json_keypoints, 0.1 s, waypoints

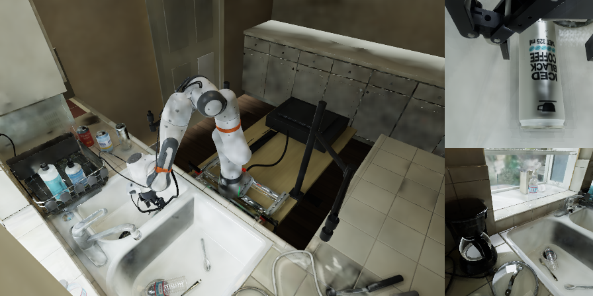R 381 -172 -110, -3 13 -99, 26 -96 -13, 83. Camera 741 616 1001, -56 -51 -66, -67 74 0
{"arm": {"points": [385.2, -187.4, 9.2, 368.1, -122.6, -102.8, 394.8, -220.8, -116.6]}}

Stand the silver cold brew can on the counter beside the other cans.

{"arm": {"points": [385.4, -186.9, 5.9, 367.2, -121.7, -105.8, 394.2, -219.9, -120.1]}}
